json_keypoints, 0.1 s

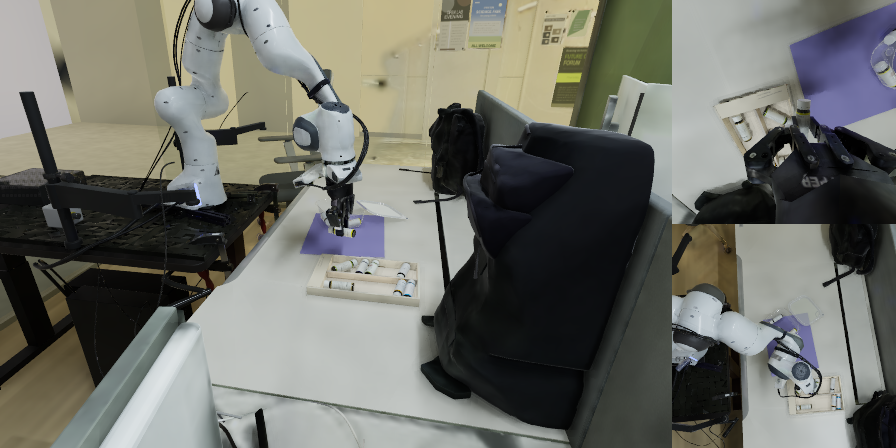R 521 -210 107, 4 8 -100, 27 96 8, 22. Camera 682 -1194 570, -16 90 -41, 98 18 0
{"arm": {"points": [516.7, -219.6, 226.6, 515.6, -230.8, 105.2, 527.0, -190.0, 108.8]}}

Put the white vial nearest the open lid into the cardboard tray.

{"arm": {"points": [538.7, -270.9, 218.8, 539.4, -276.1, 98.5, 542.4, -256.2, 99.3]}}
